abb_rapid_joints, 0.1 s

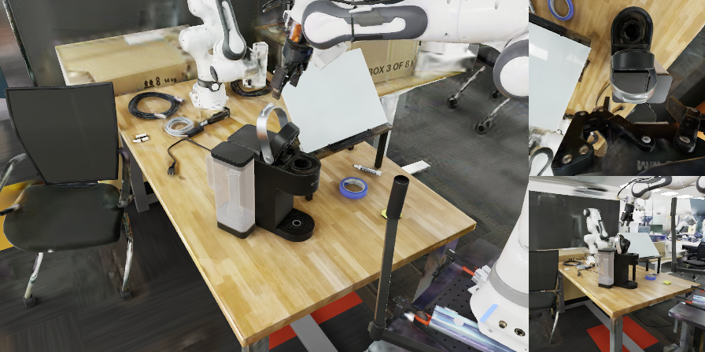R joints 11 12 0 -90 0 117 -6, 680 131 487, 26 7 -96, -27 96 -1, 89. Camera -93 885 1017, 60 -53 -61, -66 -75 0
MoveAbsJ [10.8,11.7,0.0,-89.9,0.4,117.1,-6.3], vmax, fine, tool0;
g_MoveTo 88.8;

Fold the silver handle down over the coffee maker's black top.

MoveAbsJ [10.6,12.2,0.0,-88.6,0.7,116.7,-5.9], vmax, fine, tool0;
